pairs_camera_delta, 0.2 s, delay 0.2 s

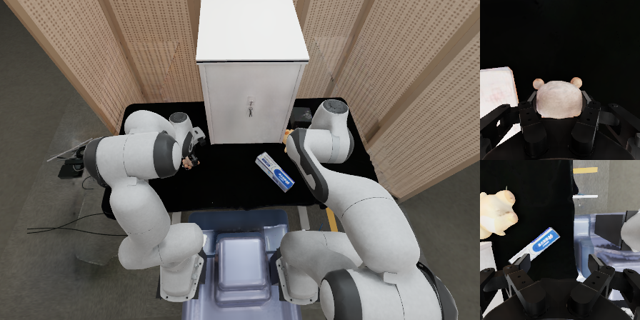R 262 14 954, -2 51 86, -2 86 -51, 85. L -250 -4 1227, -2 50 86, 56 72 -41, 58. Camera 1122, 2 -51 -86

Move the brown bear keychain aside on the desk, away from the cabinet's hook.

L: position x=+0 y=-2 z=-5 rotation rx=-0.5 ry=+0.1 rz=-0.3 grip=-40
